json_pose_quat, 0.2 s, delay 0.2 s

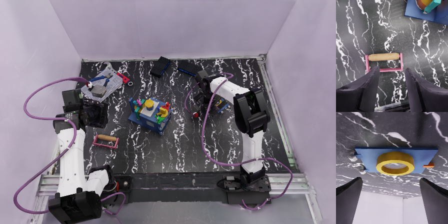R 413 -212 46, 15 -21 -96, 78 62 -1, 85. L 228 315 205, 62 -17 -77, -26 -97 0, 36. Camera -178 29 962, 50 1 -87, -1 -100 -1
{"right": {"position": [0.413, -0.212, 0.046], "rotation": [0.117, 0.431, 0.893, -0.064], "gripper": 0.085}, "left": {"position": [0.228, 0.315, 0.205], "rotation": [0.046, 0.932, -0.122, 0.337], "gripper": 0.036}}

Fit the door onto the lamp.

{"right": {"position": [0.417, -0.211, 0.024], "rotation": [0.116, 0.435, 0.891, -0.061], "gripper": 0.086}, "left": {"rotation": [0.046, 0.932, -0.123, 0.337]}}
